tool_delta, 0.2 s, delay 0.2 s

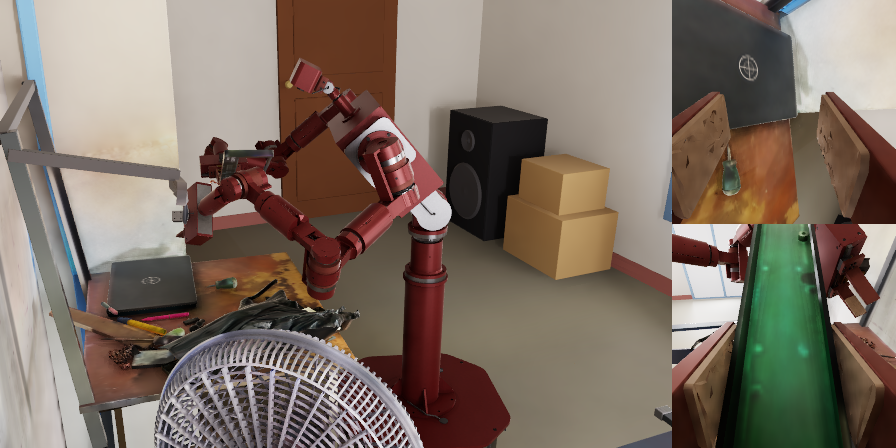R -321 567 1935, 22 15 -96, -97 0 -22, 37. L -406 626 1693, -57 55 60, -8 -77 63, 40. Base. Head 0 63. Camera 876, 0 34 94, 100 0 0

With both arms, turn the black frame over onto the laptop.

R501500500500500500463 L493505501497497495501 E500499
